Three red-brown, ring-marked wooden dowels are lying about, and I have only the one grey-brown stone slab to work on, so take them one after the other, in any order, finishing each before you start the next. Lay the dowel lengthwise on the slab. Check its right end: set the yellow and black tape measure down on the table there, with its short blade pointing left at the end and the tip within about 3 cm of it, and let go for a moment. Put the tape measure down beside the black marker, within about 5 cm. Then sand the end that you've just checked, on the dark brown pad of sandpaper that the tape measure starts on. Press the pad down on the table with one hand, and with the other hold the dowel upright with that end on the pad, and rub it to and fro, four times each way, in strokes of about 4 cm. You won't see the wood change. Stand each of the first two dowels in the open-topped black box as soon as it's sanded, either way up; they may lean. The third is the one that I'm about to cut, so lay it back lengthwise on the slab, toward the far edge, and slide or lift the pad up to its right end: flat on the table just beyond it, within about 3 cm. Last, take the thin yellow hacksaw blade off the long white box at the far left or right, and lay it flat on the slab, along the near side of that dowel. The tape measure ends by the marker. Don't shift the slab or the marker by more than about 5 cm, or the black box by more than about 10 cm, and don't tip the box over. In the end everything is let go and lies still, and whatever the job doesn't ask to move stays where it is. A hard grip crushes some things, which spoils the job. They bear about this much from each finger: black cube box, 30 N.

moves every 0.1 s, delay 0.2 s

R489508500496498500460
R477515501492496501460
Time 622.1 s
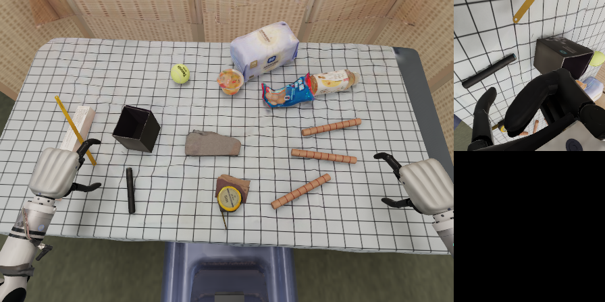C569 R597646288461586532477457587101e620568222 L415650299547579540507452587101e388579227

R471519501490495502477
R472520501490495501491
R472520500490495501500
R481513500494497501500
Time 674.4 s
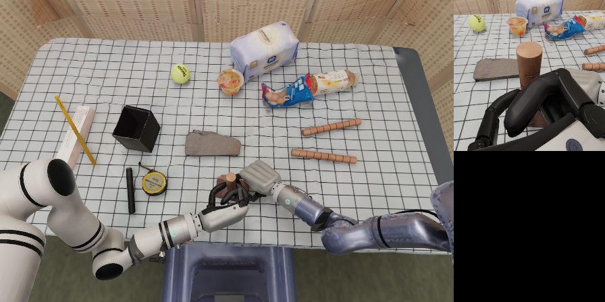C569 R512685288449580467445499583010e592594257 L501655288512556582599499486021e431586271

R501502499 L483500514
R501502499 L495500505
R501502499 L505500497
R501502499 L513500490
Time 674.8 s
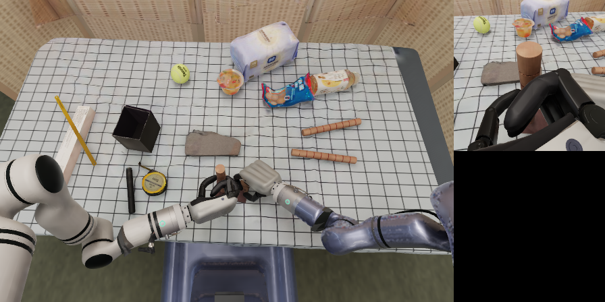C569 R512685288449580467445499583010e592594257 L496655292511555583599500487021e429585271

R501502499 L519500485
R501502499 L519500484
R501502499 L515500487
R501502499 L504500497
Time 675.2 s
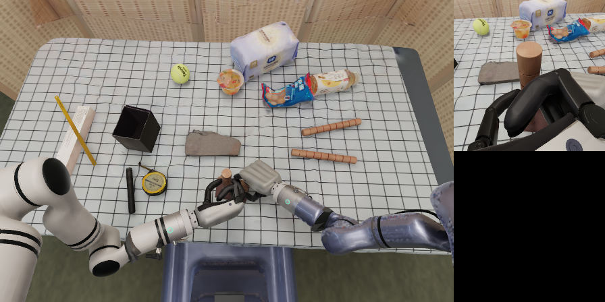C569 R512685288449580467445499583010e592594257 L502655288510554584599500487021e430587271

R501502499 L494500505
R501502499 L485500512
R501502499 L480500516
R501502499 L485500513
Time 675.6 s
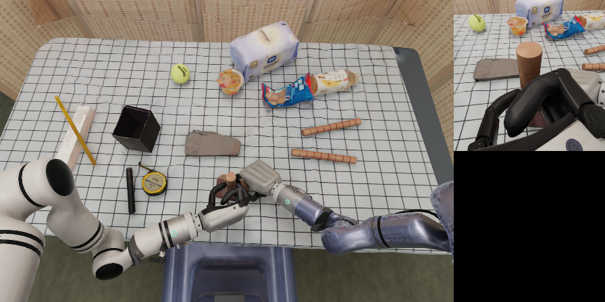C569 R512685288449580467445499583010e592594257 L501655288512556582599499486021e430587271

R501502499 L488500511
R501502499 L488499511
R501502499 L491495508
R501502499 L495491504
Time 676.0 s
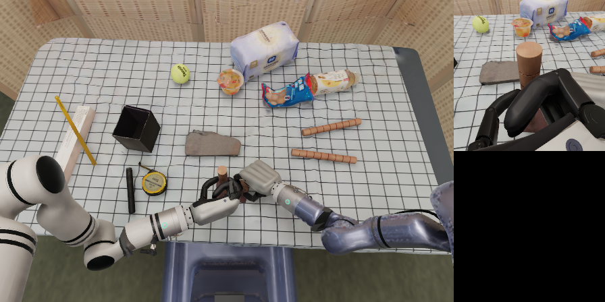C569 R512685288449580467445499583010e592594257 L497655292512555582599499486021e428584271

R501502499 L500489501
R501502499 L500492502
R501502499 L500492503
R501502499 L501491502
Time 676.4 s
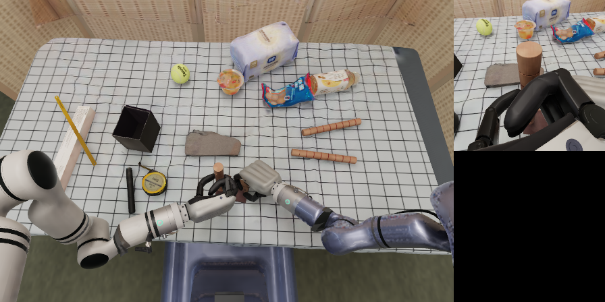C569 R512685288449580467445499583010e592594257 L495653292511555582599500487021e427582272

R501502499 L501490502
R501502499 L501490502
R501502499 L501491503
R501502499 L501494503
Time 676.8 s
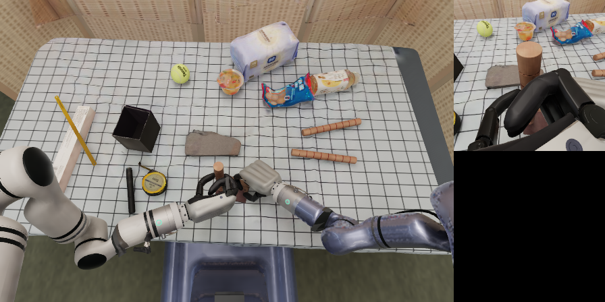C569 R512685288449580467445499583010e592594257 L495650292511556582599500487021e427580273

R501502499 L500496502
R501502499 L500497502
R501502499 L500497502
R501502499 L500497502
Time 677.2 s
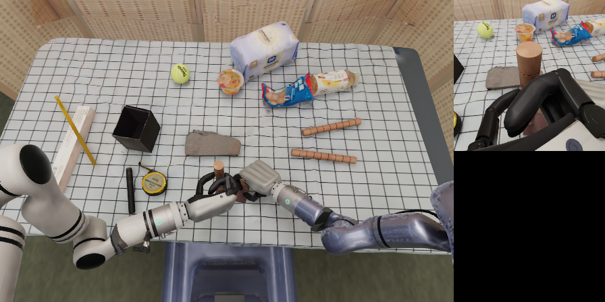C569 R512685288449580467445499583010e592594257 L495650292511555583599500487021e427579273

R501502499 L500497502
R501502499 L500498502
R501502499
R501502499
R501502499
R501502499
R501502499
R501502499
R501502499 L491494507500497500490
R501502499 L481489514500493500490
R501502499 L474487519500490500490
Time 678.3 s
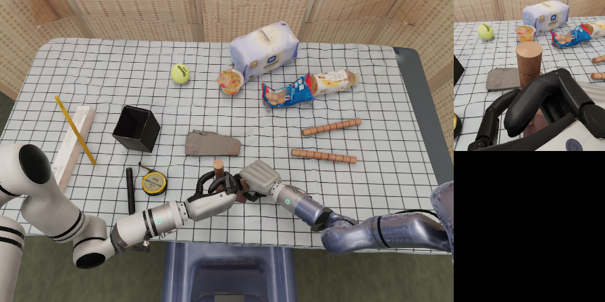C569 R512685288449580467445499583010e592594257 L494648294510555583599500488021e426578273

R501502499 L472487520500490500490
R501502499 L472486520501489500490
R501502499 L482492512500493500490
R501502499 L483492512500494500490
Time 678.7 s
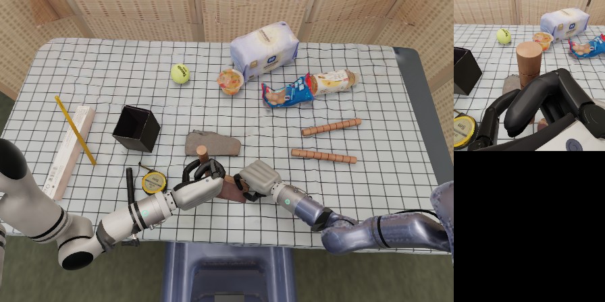C569 R512685288449580467445499583010e592594257 L485643300500554584600500500021e422574272

R501502499 L477489516500492500490
R501502499 L472486520500489500490
R501502499 L481491513500493500490
R501502499 L482491513500493500490
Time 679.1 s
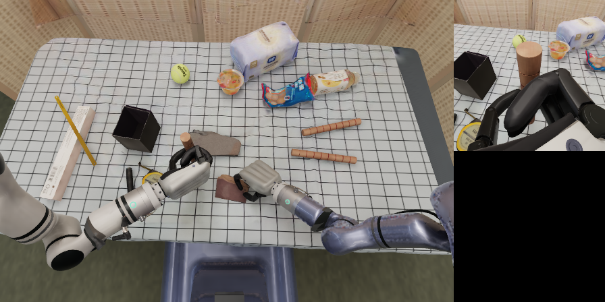C569 R512685288449580467445499583010e592594257 L476639306491554584599499511021e418569271

R501502499 L476488516500491501490
R501502499 L472486520500489501490
R501502499 L482491513500493500490
R501502499 L482491512500494500490
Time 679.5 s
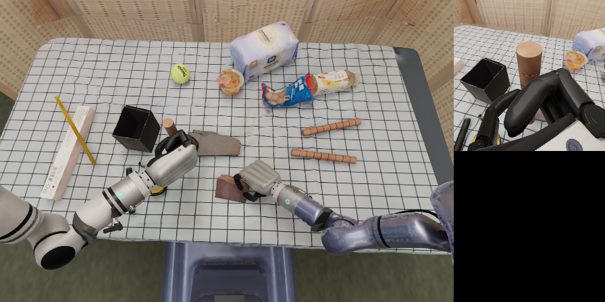C569 R512685288449580467445499583010e592594257 L468634313481554582597500523021e415564271

R501502499 L476489516500491500490
R501502499 L471486520500489500490
R501502499 L482492512500493500490
R501502499 L482493513500493501490
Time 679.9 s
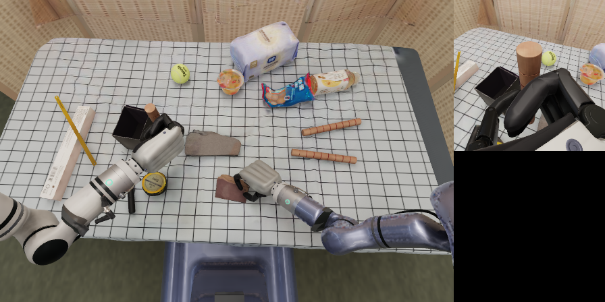C569 R512685288449580467445499583010e592594257 L457629320470554579593499536021e412558269

R501502499 L477492517500491500490
R501502499 L471489521500490500490
R501502499 L481494513500494501490
R501502499 L481495514501493501490
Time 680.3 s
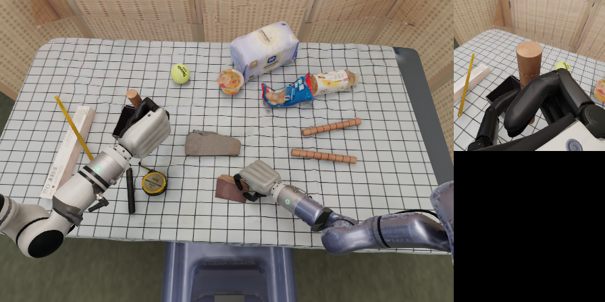C569 R512685288449580467445499583010e592594257 L450626325462554575589499545021e411555268

R501502499 L476496517500491500490
R501502499 L470495521500490500490
R501502499 L481497514500494501490
R501502499 L481502514500494501490
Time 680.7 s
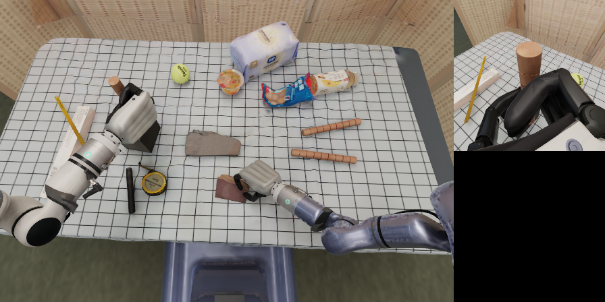C569 R512685288449580467445499583010e592594257 L440624332454554571583499555021e411551268

R501502499 L476507517500491500490
R501502499 L474509518500490500490
R501502499 L487522509500495500490
R501502499 L496533503
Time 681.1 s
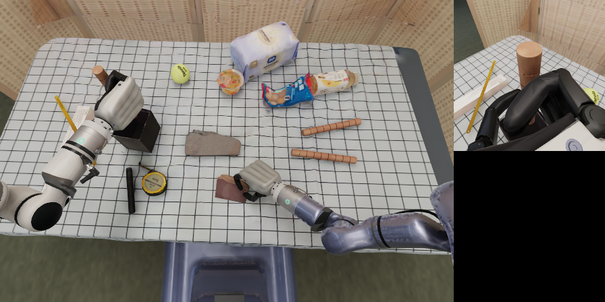C569 R512685288449580467445499583010e592594257 L431624339446553565577499564021e411552268

R501502499 L500541499
R501502499 L501526499
R501502499 L501526498
R501502499 L500532499
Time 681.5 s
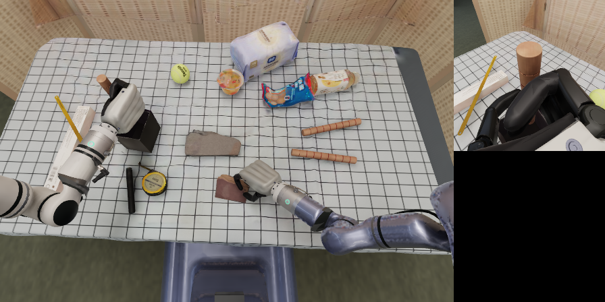C569 R512685288449580467445499583010e592594257 L428636341444553564575499566021e411563268

R501502499 L501531497
R501502499 L502525497
R501502499 L501522499
R501502499 L501522498
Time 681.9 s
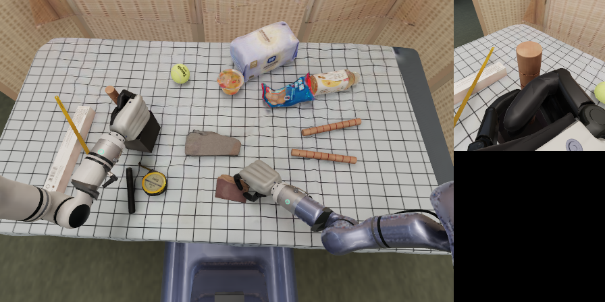C569 R512685288449580467445499583010e592594257 L428646341444553564575498567021e413573267

R501502499 L501522498
R501502499 L501514498499500500533
R501502499 L501506498499500500533
R501502499 L500502499499500500521
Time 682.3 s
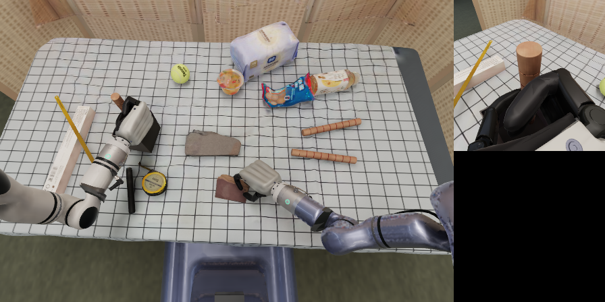C569 R512685288449580467445499583010e592594257 L428654340444553564575499567024e414580266

R501502499 L500502499499500500505
R501502499
R501502499
R501502499
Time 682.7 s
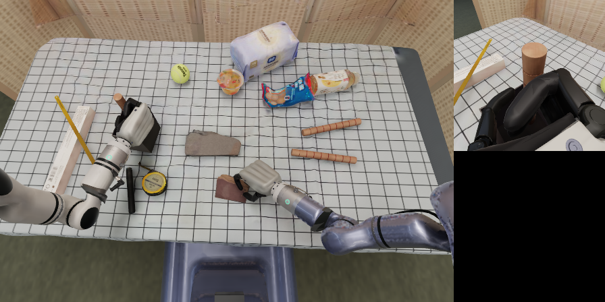C569 R512685288449580467445499583010e592594257 L428654340444553564575499566043e414580266

R501502499 L509496489
R501502499 L518491479
R501502499 L521492473496499496540
R501502499 L517495471493498494540
R501502499 L510496481495498496534
R501502499 L507500482491497494520
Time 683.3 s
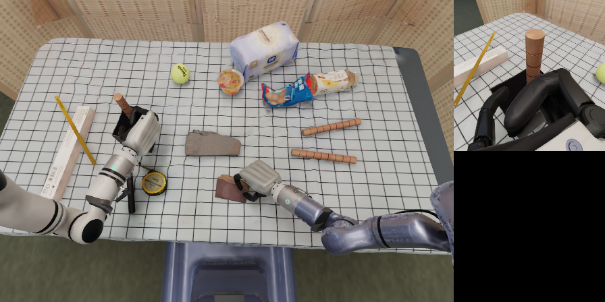C569 R512685288449580467445499583010e592594257 L435652331445557561574500567071e414577267

R501502499 L506503476486496491510
R506490500 L507504473485496490500
R510479501 L507505473485495491500
R519474508500503499540 L506506476486496492500
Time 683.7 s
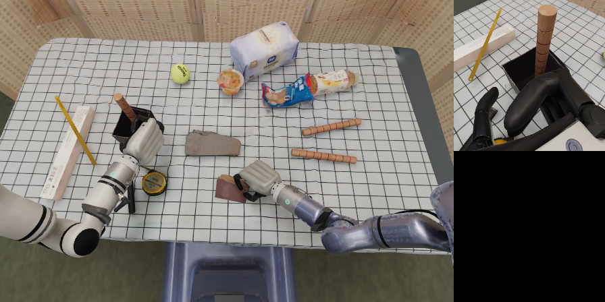C569 R513684287450580466444500583010e593592257 L439654320451574546571504570095e411570267

R524474512500505499540 L506507479487497492500
R523479512500505500519 L503506484490497494500
R526489513501508499505 L503505489492499493500
R530496514501510498500 L503505491492502491500
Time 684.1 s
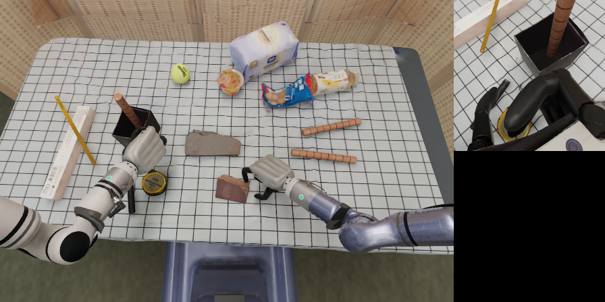C569 R521675291449580468448501586043e599584257 L441657311458586528568509573095e409564267

R532498515501512498500 L501504491492503492500
R532498516501512499500 L498505492492503493500
R532499515500512499500 L500506492492503493500
R534499516501512498500 L499506492492503493500
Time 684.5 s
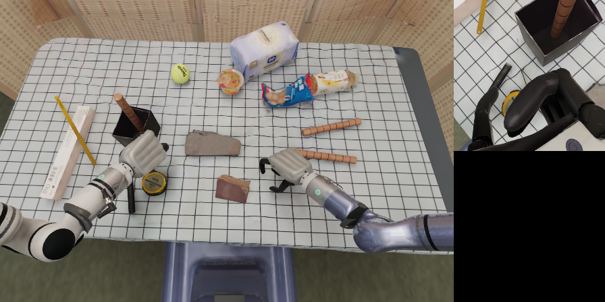C569 R534674296447582477462501592044e603580254 L444659306472595517571508570095e406559265

R534499517501512498500 L500507492492504492500
R534499517501512498500 L498507493493504493500
R533499517501512498500 L498508493493504493500
R533499516501511498500 L499508492493504492500
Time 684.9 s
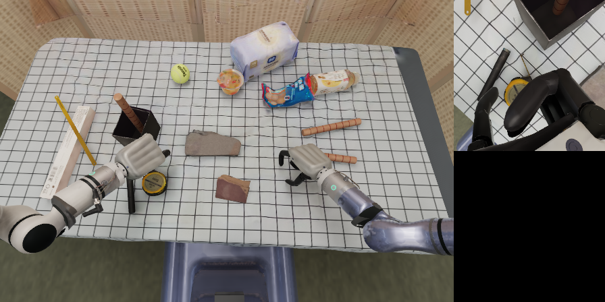C569 R546674301446583485476502597044e606579252 L445662303484599507574507567095e404556263

R534499516501511498500 L498509492493504493500
R534499516501512498500 L499509493492503493500
R532499515501512498500 L500509493493504493500
R528499514501510498500 L501508494495504494500
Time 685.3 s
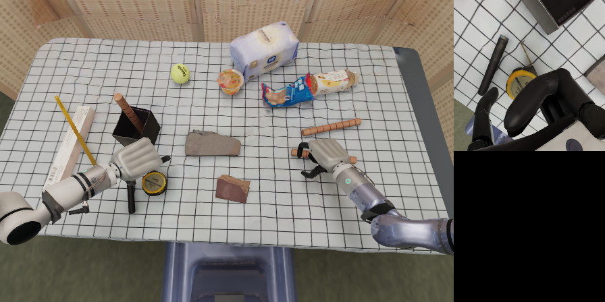C569 R561675308447585495494502600044e608578250 L445665299500600493577505563095e403557261

R523499512501508499500 L501507494495503495500
R519498510501506499500 L501506495496503495500
R514498507501505499500 L501504497498502497500
R511498506501504500500 L501504497498502497500
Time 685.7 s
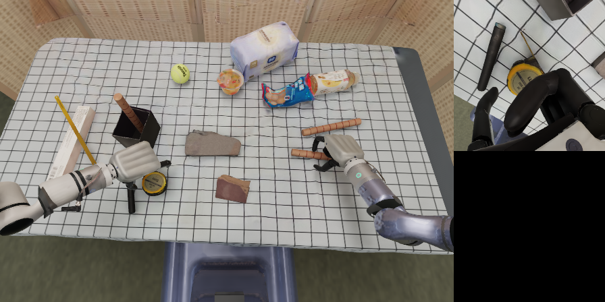C569 R569675312449586502505501600044e608578249 L445668297507599486580503560095e403559262

R510499506500504500500 L501503497497501497500
R509499505500503499500 L500503498498501498500
R507498505 L501502498
R507498505501502500500 L501502498499501498500
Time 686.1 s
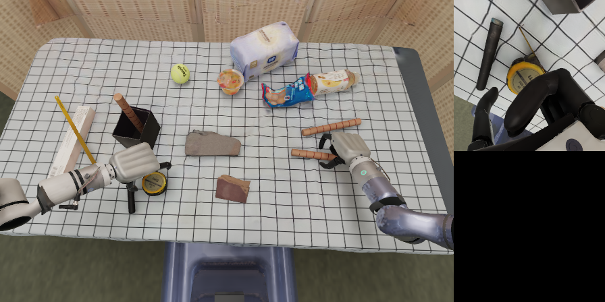C569 R574675314449586504510501599044e609578249 L446669296512598482581501559095e404562262

R506498505501503500500 L501503497498501498500
R506499504 L500503497499502499500
R505499503500502500500 L501502498499501499500
R503499502
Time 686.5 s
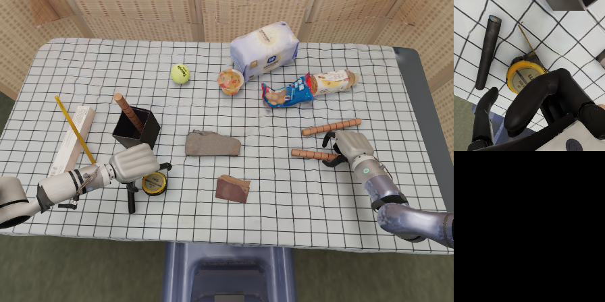C569 R577675316450586506513500599044e609577249 L446670295514597480582500558095e404563263

R501498502
R500498502
R500498502
R500498502
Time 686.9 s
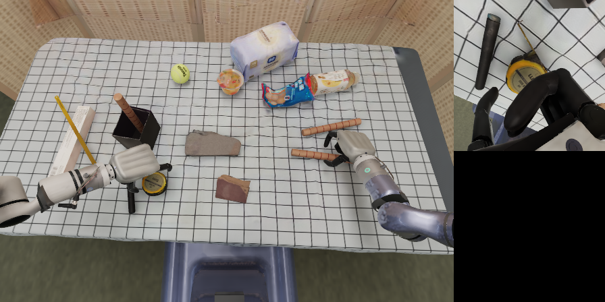C569 R577675316450587507514501599044e609577249 L446670295514597479582500558095e404564263

R500498502
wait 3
R500509500 L500510499500502500500
R500519500500501500500 L500521498500504500500
R499523498 L501525498500503500500
R499523497 L502524499
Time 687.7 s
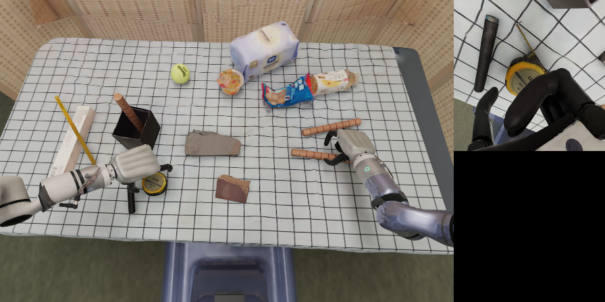C569 R578678317450586508515500599044e608580249 L446674295514597479583500555095e405568263

R500514498500500500460 L502514499500501499460
R499506497500500500460 L501505498500500500460
R500501499500500499481 L500500500500500500460
R500500499500500499482 L500500501500500500460
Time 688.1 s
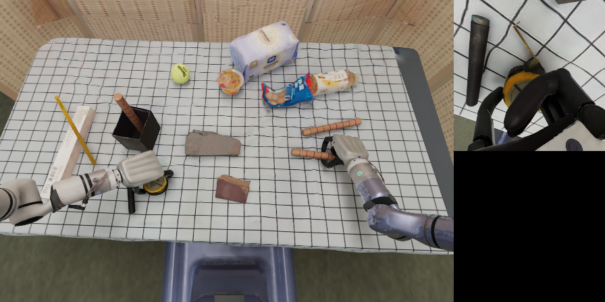C569 R578684317450586508516500599022e606585248 L446680294514597479584500554074e406575262

R500501499500500500482 L500500501500500500460
L500500501500500500460
R500489499 L500491501
R500478499 L500482501
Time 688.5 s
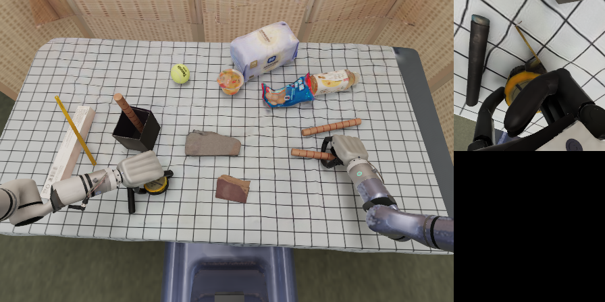C569 R578684317450586508516500599022e606584248 L446680294514597478584500554072e406574262

R502471503 L500477502
R502471503 L499477503
R501483503 L499486502
R501494502 L499494502
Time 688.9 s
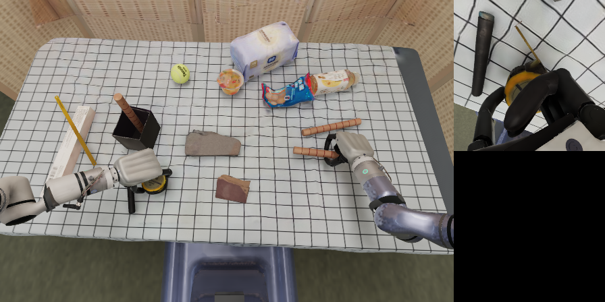C569 R577675316451587507515500599022e608579249 L446674294514597478584500554072e405569263

L500499501
L499499502
L499499502
hold
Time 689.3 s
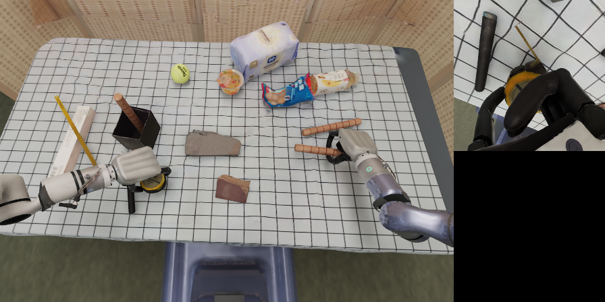C569 R577673316451587508516500599022e609576249 L446672294514597478584500554072e405566263

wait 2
R488498502500497500490
R475496504500494500490
R466495505500492501490
R464495504500492501490
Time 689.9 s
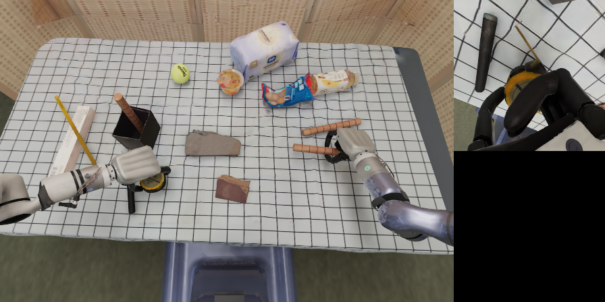C569 R575672317451587507513500599022e608575250 L446671294514597478584500554072e405566263

R464496504500492500490
R463496504500492501490
R463496505500491501490
R463496504499491500490
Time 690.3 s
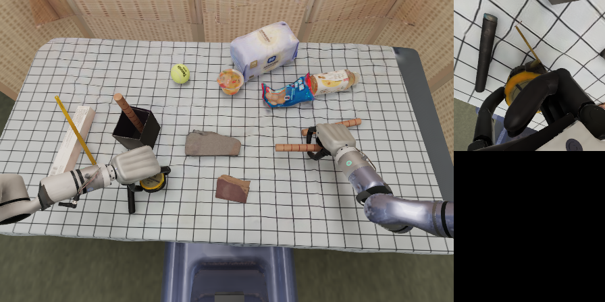C569 R559670319450587501500499600022e604575256 L446671294514597478584500554072e405566263

R478498502499495500490
R477498502500495501490
R470499503500493501490
R462498504500491501490
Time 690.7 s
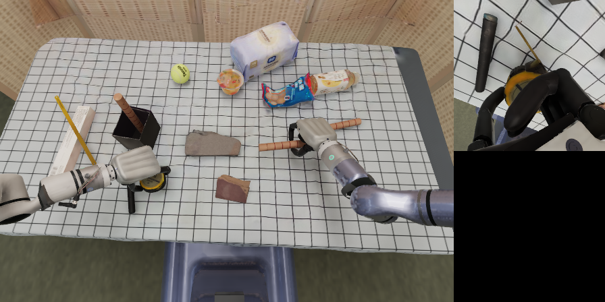C569 R548668320451587495491500600022e599575261 L446671294514597478584500554072e405566263

R478499503500495500490
R478500502
R471501503
R462500504
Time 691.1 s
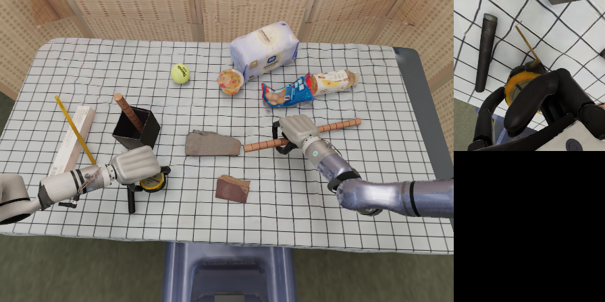C569 R537668322451587492483500599022e594576265 L446671294514597478584500554072e405566263

R477500503
R478501503500502500490
R472503505500504500490
R461502503499504501490
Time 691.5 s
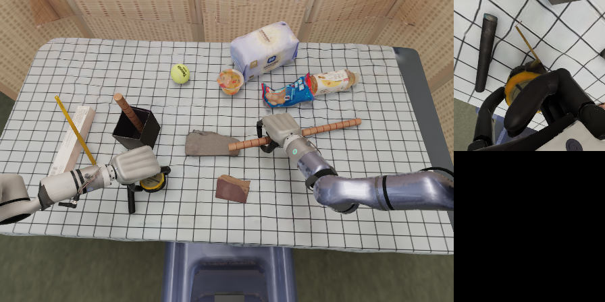C569 R526668323451587492483500599022e587578269 L446671294514597478584500554072e405566263

R478501502
R477502502500503501490
R472504505500505500490
R461504502500504501490
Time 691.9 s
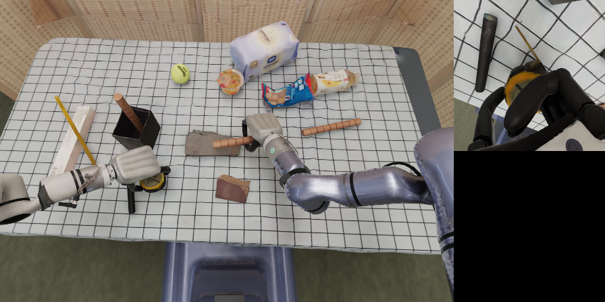C569 R515668324450587494488500599022e576581272 L446671294514597478584500554072e405566263

R477503502
R478503501500503500490
R472504505500505500490
R463504502499503501490
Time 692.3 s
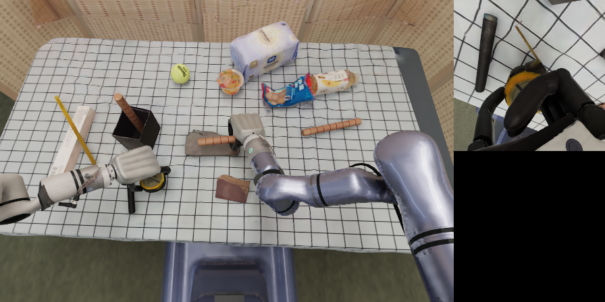C569 R503670326450587498495499600022e563586273 L446671294514597478584500554072e405566263

R472510501499503500490
R477515501500503500490
R485521498
R492522497
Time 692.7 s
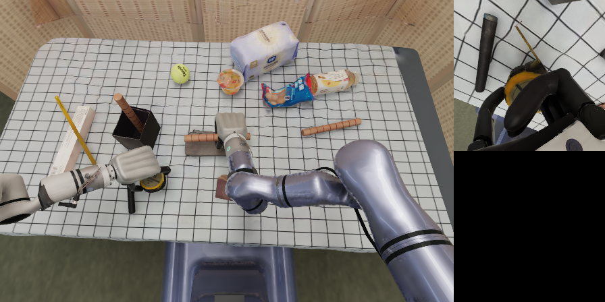C569 R491673328450587501500499600022e551590271 L446671294514597478584500554072e405566263

R498513499500500500532
R499504499500499500532e496498500
R500501500500500500521e497496502
R501501500500500500506
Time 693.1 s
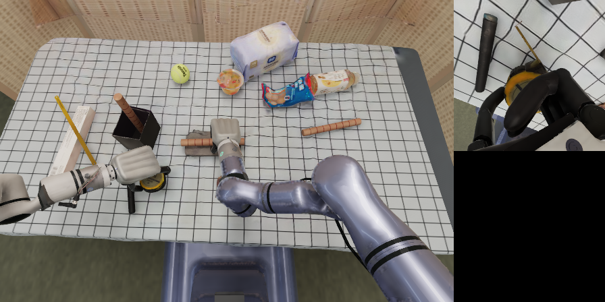C569 R489678327449586500500500600033e547594268 L446671294514597478584500554072e405566263

hold
hold
hold
R500487499
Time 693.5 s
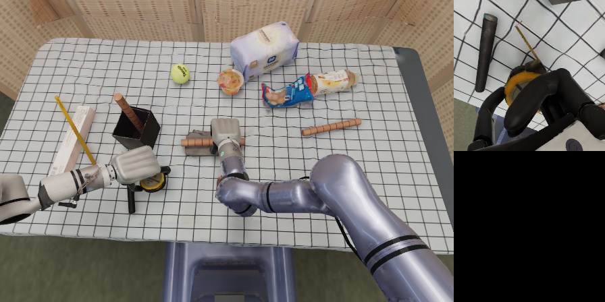C569 R489678327449586500500500600044e547592269 L446671294514597478584500554072e405566263

R501474499
R515472500501497499500 L510499501500498500490
R527478497501494498500 L520499502500496500490
R531484497501494498500 L523498502500495499490
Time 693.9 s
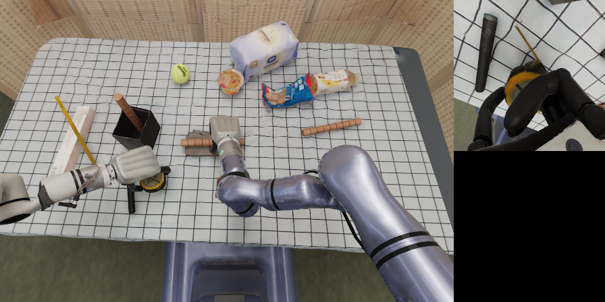C569 R490671325450586498497500600044e551587272 L447671295513597479583501555072e405565263

R531488496501493498500 L527498502499494500490
R534492493501492498500 L534498503499492500490
R536494493501492498500 L539496502499492499490
R523497496501495498500 L525499499498495498490
